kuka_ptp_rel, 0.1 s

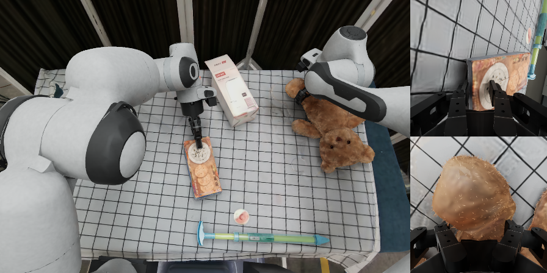R joints 137 -61 -134 -84 -49 123 -69, 697 -359 18, -1 0 -100, 64 -77 -1, 64. L joints -6 45 -9 -94 -17 97 22, 465 45 34, -70 -22 -68, -65 -20 73, 28. Camera 163 5 841, 37 2 -93, 8 -100 1

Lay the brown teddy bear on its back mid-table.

R: GRIP(24.0)
L: PTP_REL {A1 0.00, A2 -0.21, A3 -0.12, A4 -0.48, A5 -0.08, A6 0.16, A7 -0.03}
L: GRIP(42.1)
